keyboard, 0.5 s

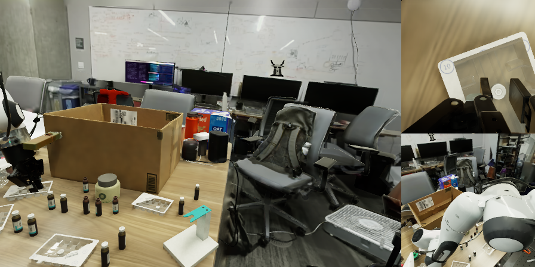R -546 429 628, 27 96 3, 12 0 -99, 20. Camera 449, 2 27 96, 100 -9 0

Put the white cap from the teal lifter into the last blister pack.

> a1 r40 s1 z3
